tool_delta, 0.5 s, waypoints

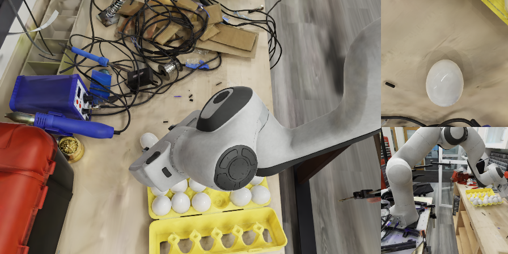R -64 590 259, -47 74 48, -71 0 -70, 66. Camera 711, 1 89 45, 100 -1 0

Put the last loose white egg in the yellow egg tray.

R488501549503500503501
